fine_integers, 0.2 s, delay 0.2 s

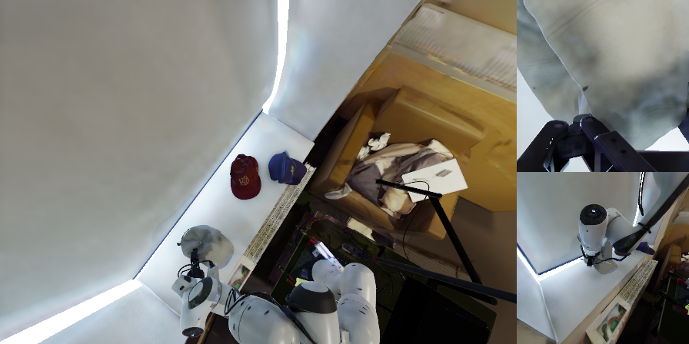R 627 271 119, 52 -31 -79, -44 70 -56, 64. Camera 465 -61 1112, 13 -20 -97, -84 -54 0
62688,27055,11924,-8376,24948,-6753,6402

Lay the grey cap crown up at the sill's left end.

61033,33040,11839,-10486,24119,-6306,2499
